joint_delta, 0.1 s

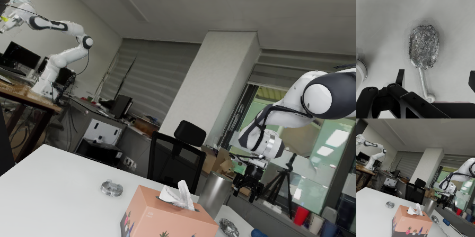R joints 16 58 -44 -80 43 120 147, 697 -204 165, -1 -1 -100, -8 -100 1, 84. Camera 41 470 308, 95 -31 8, -31 -84 44

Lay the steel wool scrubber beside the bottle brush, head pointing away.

R531450471454488471483499
